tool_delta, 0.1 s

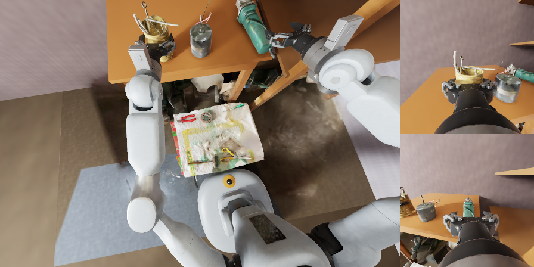R 289 396 493, -31 33 89, 94 0 33, 101. L -165 423 493, 1 20 98, 100 0 -1, 101. Camera 1022, 0 98 21, 100 0 0

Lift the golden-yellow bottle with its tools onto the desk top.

R500500500500500500501 L498499500500500500501
